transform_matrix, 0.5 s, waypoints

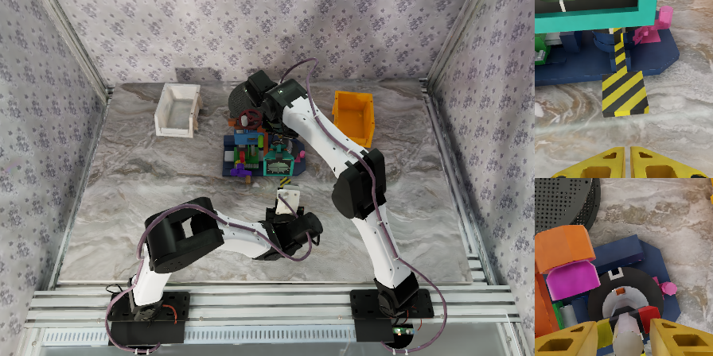R 442 -48 163, 44 -15 -89, -30 -95 1, 27. L 276 -46 50, 90 -5 -43, -8 -100 -4, 0. Camera -161 -6 947, 49 1 -87, -1 -100 -1
right matrix: 0.849 -0.299 0.435 0.442 -0.262 -0.954 -0.146 -0.048 0.459 0.010 -0.888 0.163; gripper: 0.027
left matrix: 0.424 -0.078 0.902 0.276 -0.069 -0.996 -0.053 -0.046 0.903 -0.040 -0.428 0.050; gripper: 0.000

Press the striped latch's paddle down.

right matrix: 0.850 -0.300 0.434 0.442 -0.262 -0.954 -0.146 -0.048 0.457 0.011 -0.889 0.163
left matrix: 0.351 -0.017 0.936 0.307 -0.007 -1.000 -0.016 -0.053 0.936 -0.001 -0.351 0.064
